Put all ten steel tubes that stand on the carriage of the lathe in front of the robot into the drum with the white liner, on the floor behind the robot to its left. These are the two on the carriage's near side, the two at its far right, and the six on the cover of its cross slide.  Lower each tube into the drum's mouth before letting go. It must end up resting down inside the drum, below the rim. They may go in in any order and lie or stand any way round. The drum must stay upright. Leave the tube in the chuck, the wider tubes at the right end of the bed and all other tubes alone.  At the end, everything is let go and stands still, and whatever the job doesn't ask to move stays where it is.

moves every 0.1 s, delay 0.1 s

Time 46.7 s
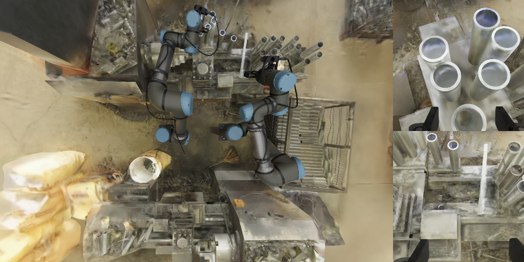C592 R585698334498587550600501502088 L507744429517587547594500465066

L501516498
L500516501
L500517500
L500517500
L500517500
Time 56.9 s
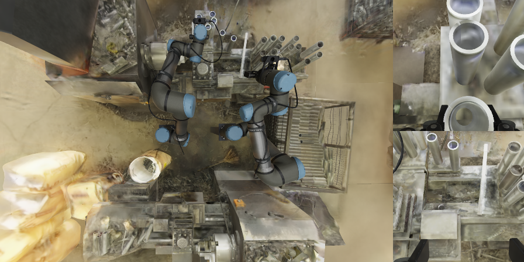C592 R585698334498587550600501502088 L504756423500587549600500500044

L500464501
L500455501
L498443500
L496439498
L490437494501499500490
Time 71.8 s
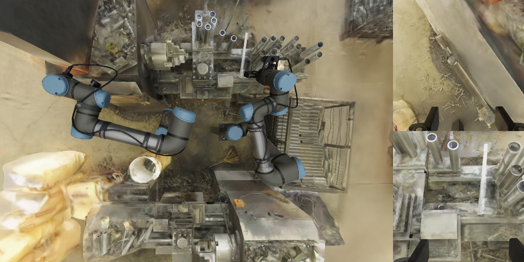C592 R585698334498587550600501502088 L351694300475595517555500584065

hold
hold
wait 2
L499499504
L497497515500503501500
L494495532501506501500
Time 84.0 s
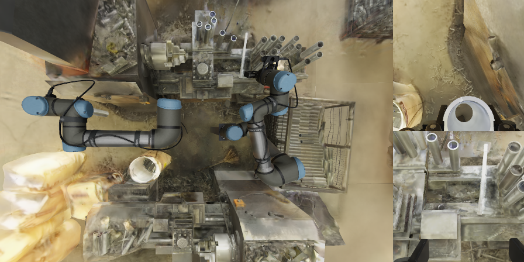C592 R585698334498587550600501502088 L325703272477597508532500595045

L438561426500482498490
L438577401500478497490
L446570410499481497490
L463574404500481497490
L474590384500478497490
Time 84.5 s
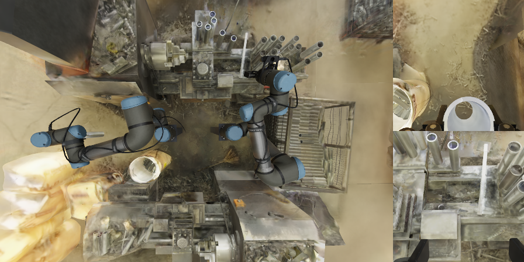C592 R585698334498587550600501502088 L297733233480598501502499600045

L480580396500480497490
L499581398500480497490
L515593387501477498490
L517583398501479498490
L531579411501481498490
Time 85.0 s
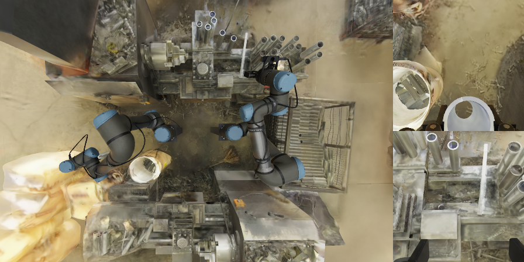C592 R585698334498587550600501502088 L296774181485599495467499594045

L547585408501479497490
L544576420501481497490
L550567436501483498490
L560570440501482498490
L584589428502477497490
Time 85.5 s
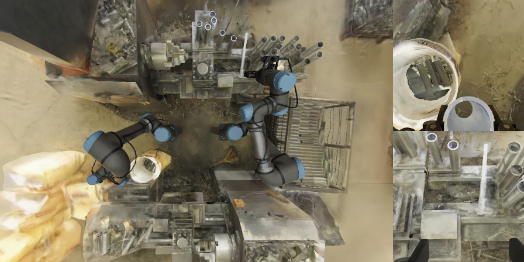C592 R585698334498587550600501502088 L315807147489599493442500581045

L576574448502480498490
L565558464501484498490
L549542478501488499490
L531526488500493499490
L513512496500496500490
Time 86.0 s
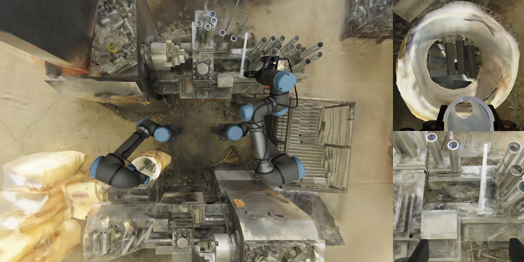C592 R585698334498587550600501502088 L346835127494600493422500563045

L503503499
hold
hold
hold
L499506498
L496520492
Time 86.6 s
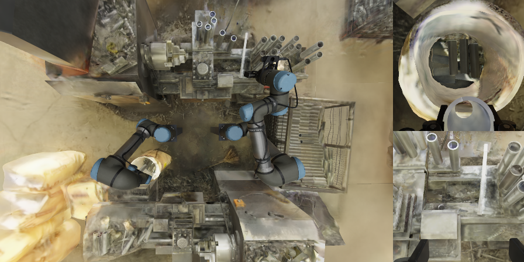C592 R585698334498587550600501502088 L348837127495600493421500561045

L491541483
L487563477
L486582477
L488597482
L492605489
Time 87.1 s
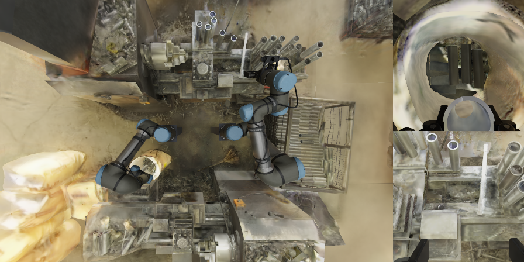C592 R585698334498587550600501502088 L343862119495600493421500561045

L496608498
L499603506
L502591511
L504571512
L504545510
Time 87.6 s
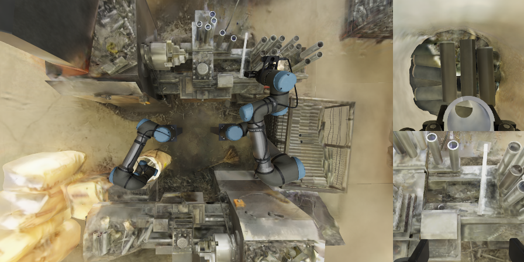C592 R585698334498587550600501502088 L342908119495600493421500561045

L502520505
L500505501
hold
hold
hold
L500500500500501500520
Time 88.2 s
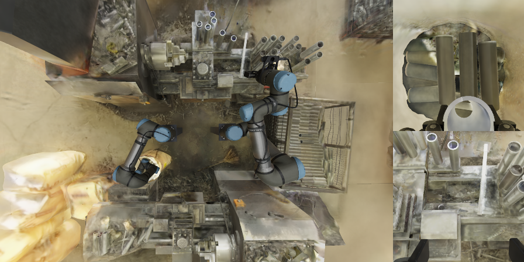C592 R585698334498587550600501502088 L343916121495600493421500561045

L500500500500501500520
L500500500500500500520
L500500500500500500516
L500491500
L500482500
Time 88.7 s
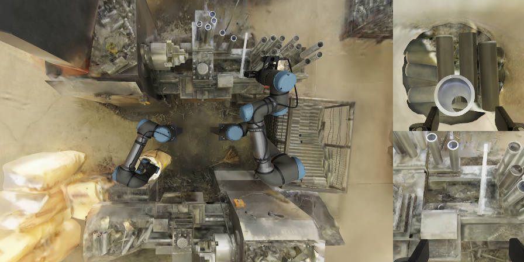C592 R585698334498587550600501502088 L343915121495600493421500562065

L500465500
L500456500
L500445500
L500441500
L499437499
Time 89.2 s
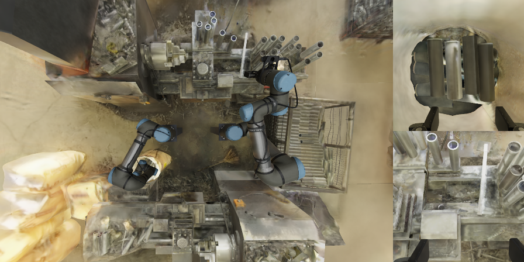C592 R585698334498587550600501502088 L343898121495600493421500562066

L500437500
L497438503
L494439508500502500500
L487444517500504500500
L483447524500506500500
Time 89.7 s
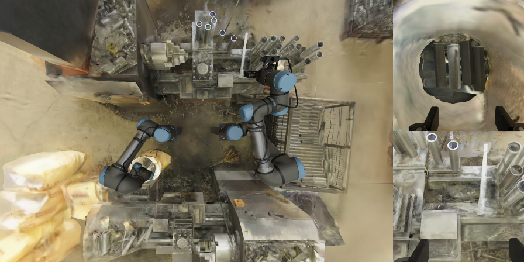C592 R585698334498587550600501502088 L342870123494600493422500563066

L478452531501508500500
L476453533500509500500
L475454535500509500500
L475454535500509500500
L478459530500508500500
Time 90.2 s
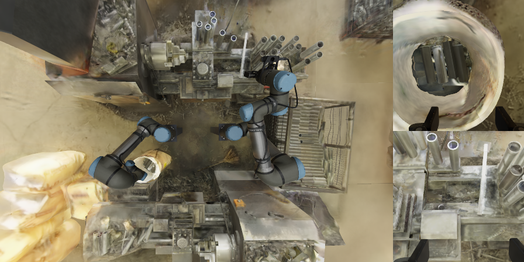C592 R585698334498587550600501502088 L331848137494600494431500572066

L481465527500507500500
L490480516500504500500
L496492507
hold
hold
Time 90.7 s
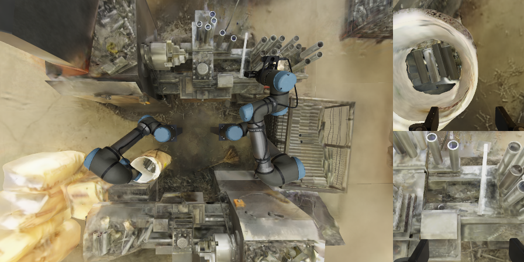C592 R585698334498587550600501502088 L325837145493600495436500577066

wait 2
L497496503500501500500
L486486510500505500500
L470470522500511501500
L454452536500517502500
L444436552500522503500
L439422570500526504500
L440409588500530504500
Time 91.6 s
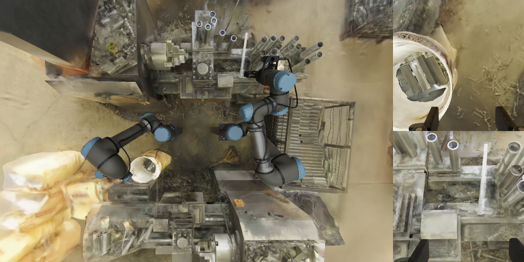C592 R585698334498587550600501502088 L305815163489599497460498592066

L446398607500533505500
L468431573500522503500
L478427583500523504500
L489413604501528503500
L491422592500524504500
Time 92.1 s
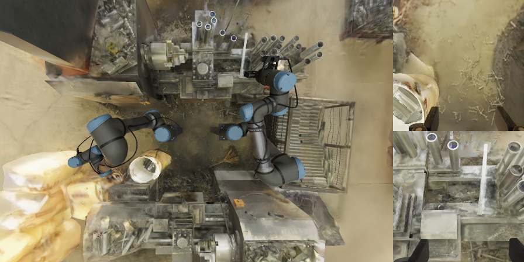C592 R585698334498587550600501502088 L288776206484599504503496600066

L506422593501524503500
L524414608501528504500
L522422595501525504500
L537427589501524504500
L555422595501527503500
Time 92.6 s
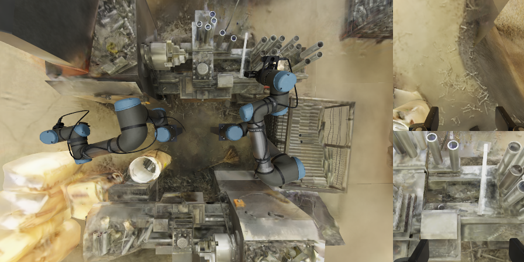C592 R585698334498587550600501502088 L294744246482598512539496592066

L549431583501524504500
L558439570501522504500
L571439568501523503500
L563445560501520503500
L561454545501517503500
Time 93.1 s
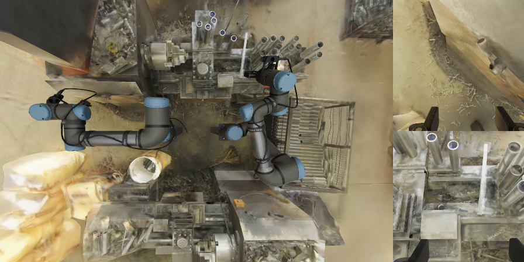C592 R585698334498587550600501502088 L320714282483596520570498571066

L566458539501517502500
L583450545502521503500
L564465529501516502500
L540479516501510502500
L517490507500504501500
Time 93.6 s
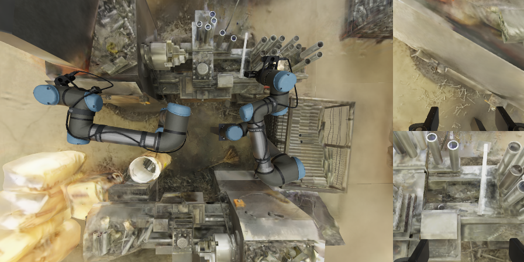C592 R585698334498587550600501502088 L349696299485595526586499550066

L504497501
hold
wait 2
L500499504500501500500
L498498515501504500500
L497497532501509500500
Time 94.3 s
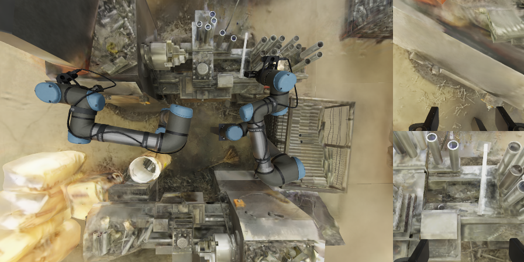C592 R585698334498587550600501502088 L351695301486595527588500548066

L497496551502514501500
L500497570502519501500
L506499587503523500500
L516503604504526500500
L530508617504529500500
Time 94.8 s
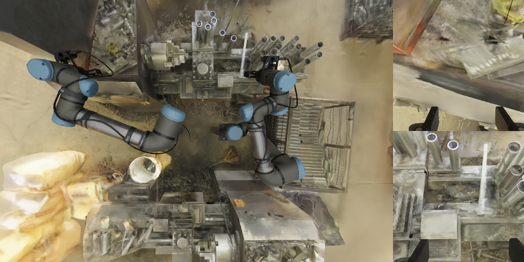C592 R585698334498587550600501502088 L352694335495594534598499519066

L548514629504531500500
L568520636504533499500
L550515587503521499500
L564519586503521499500
L588526596503524499500
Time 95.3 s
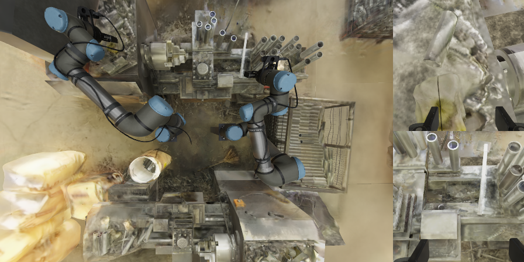C592 R585698334498587550600501502088 L372700382509592538598499479066

L580524585503522499500
L590528574503521499500
L613534576503524498500
L602531566502521498500
L605533552502520498500
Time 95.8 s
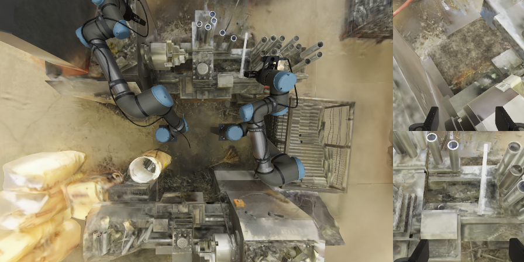C592 R585698334498587550600501502088 L416713422525590536583499445066

L623538546503522499500
L609534539502519499500
L603534526501517499500
L610536520502517498500
L598531516502516498500
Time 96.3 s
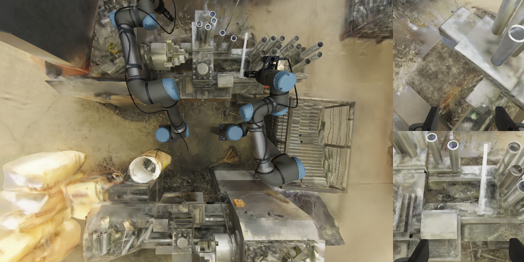C592 R585698334498587550600501502088 L462728440536588530564499423066

L582528507501513498500
L578526502501512499500
L589530500501513499500
L554518498501508499500
L523508500500503499500
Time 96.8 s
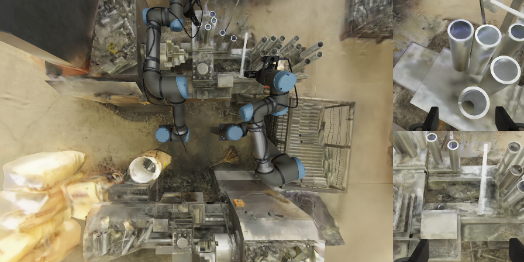C592 R585698334498587550600501502088 L502741444544587523546500411066

L506503500
hold
hold
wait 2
L502506499
L503512499
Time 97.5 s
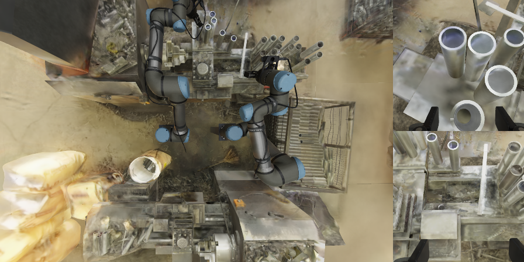C592 R585698334498587550600501502088 L506743444545586522545500411066

L503510499
L501511500
L500514500
L500518500
L500518500
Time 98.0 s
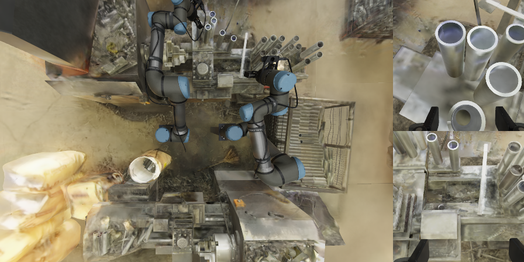C592 R585698334498587550600501502088 L507748444545586522545500411066

L500518500
L500518500
L500518500
L500512500
L500506500499501500460
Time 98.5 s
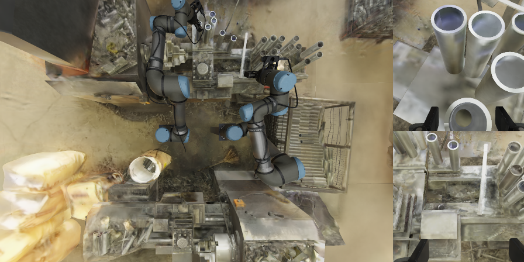C592 R585698334498587550600501502088 L507755444545586522545500411066

L500501500500501500460
L500501500500501500460
L500500500500500500460
L499500500500500501460
L499500500500500501460
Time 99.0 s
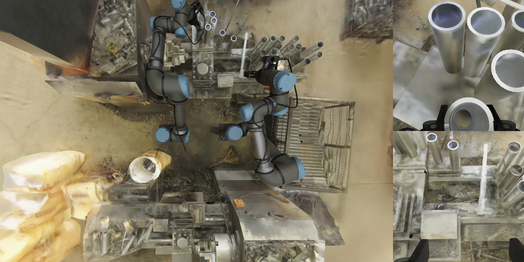C592 R585698334498587550600501502088 L507756443545587522544499410045

L500500501500500500460
hold
L500490500
L499481500
L497464499
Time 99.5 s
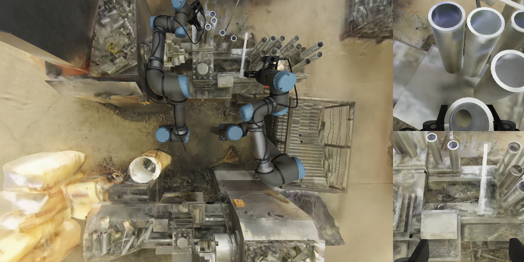C592 R585698334498587550600501502088 L507754443545587521544498410045

L495452498
L488442494501498500490
L483440491
L478438488501497500490
L476439487
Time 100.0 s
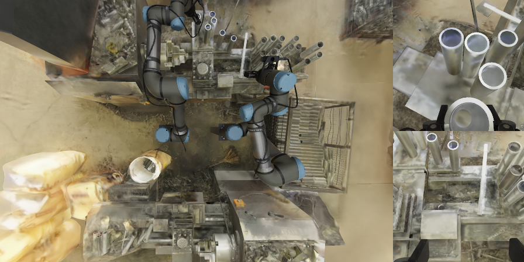C592 R585698334498587550600501502088 L502734441545587522546499411045

L475439486501497500490
L475439486
L476440486501497500490
L476440486
L479446488501497500490
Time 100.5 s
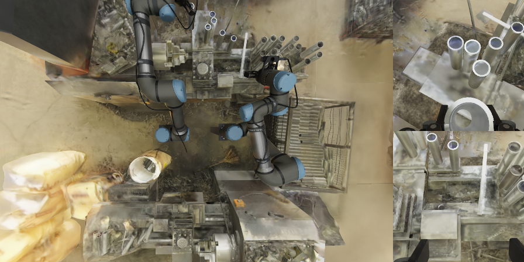C592 R585698334498587550600501502088 L491708434543587524549499413045

L481451489
L489472493
L495486497
L501497499
L501497500
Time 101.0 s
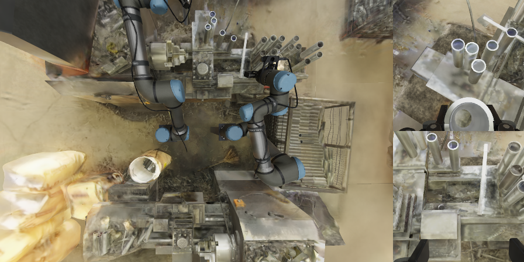C592 R585698334498587550600501502088 L485694431543587525551500414045

L501497499
L501497499
L500498499
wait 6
L493498500499499500490
L472494497499495500490
L441487493499490501490
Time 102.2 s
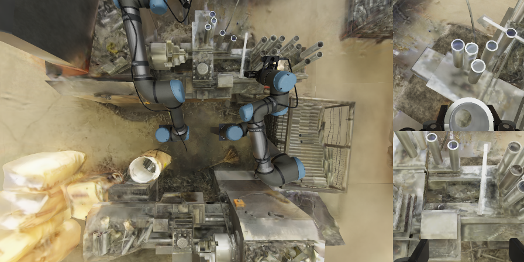C592 R585698334498587550600501502088 L482692430543587526552499415045

L409482485498485502490
L384475473498481503490
L367473458497476503490
L357473440497473503490
L408482457498482502490
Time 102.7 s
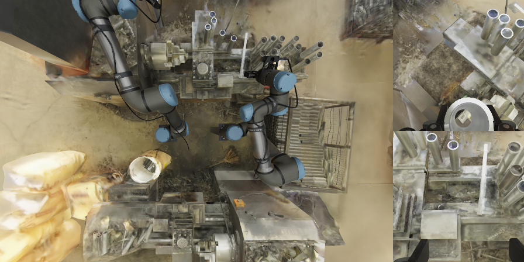C592 R585698334498587550600501502088 L437683418531589533574499432045

L409485444497481501490
L401484425496476501490
L411487432497479502490
L423489425497479502490
L423493408496475501490
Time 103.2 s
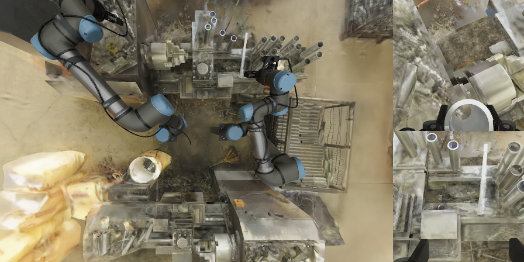C592 R585698334498587550600501502088 L395675388517591537592499460045

L432493417496477501490
L449497417496478501490
L454502405496476500490
L447505371494467500490
L468509381495469500490
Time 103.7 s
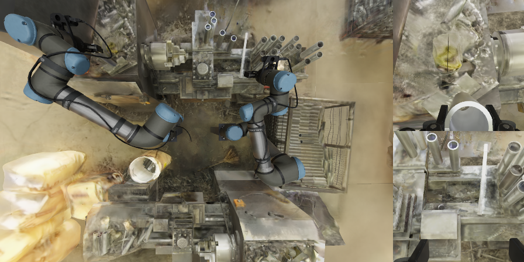C592 R585698334498587550600501502088 L367673344501594535600499499045

L482514394495471500490
L493516408496474500490
L500517424496478499490
L505516440497482499490
L505513458498486499490
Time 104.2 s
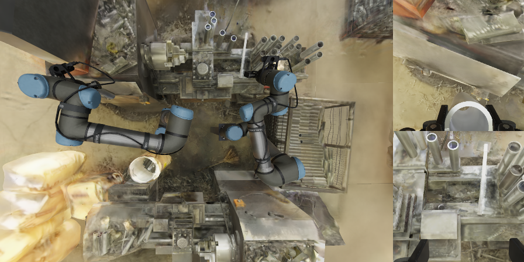C592 R585698334498587550600501502088 L362679300489596526592500540045

L504509475499491499490
L501505490499496499490
L500502497
hold
hold
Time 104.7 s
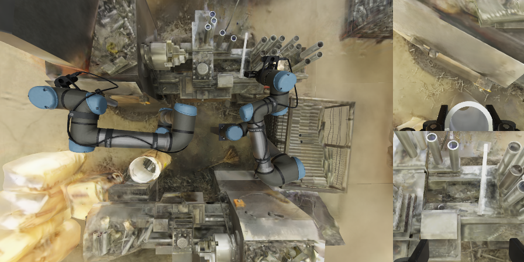C592 R585698334498587550600501502088 L363682291487596524587500549045

hold
L494503498
L480509494500496500490
L458518486499491499490
L437530475499485498490
L420541461499480497490
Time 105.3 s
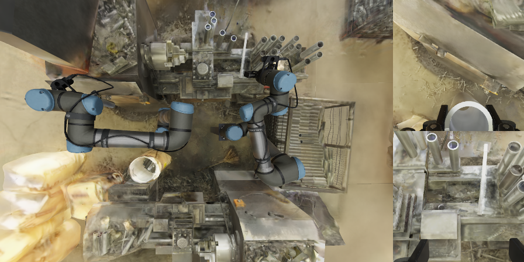C592 R585698334498587550600501502088 L354686288486596522583500555045

L409553445499476497490
L403565428499472497490
L404577410499470497490
L441553438499480498490
L447560427499479497490
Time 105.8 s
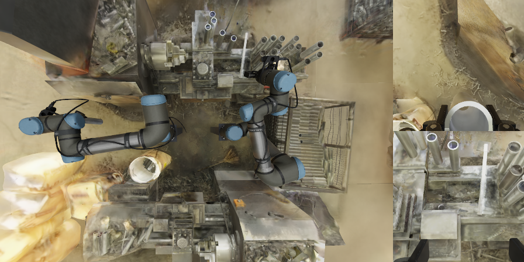C592 R585698334498587550600501502088 L313712257482597514555498583045

L448575406499474497490
L457567415500477497490
L471571411500476497490
L480584394500472497490
L484575405499475497490
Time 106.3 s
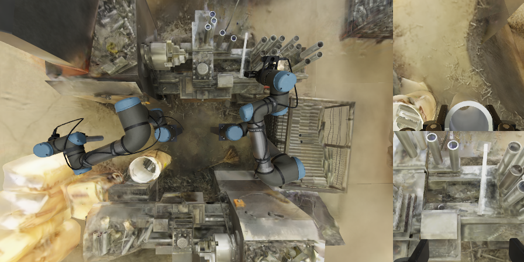C592 R585698334498587550600501502088 L295742220482598507522497597045

L500575408500476497490
L513586398500473497490
L515577409500476497490
L527573420500477498490
L541580417500474498490
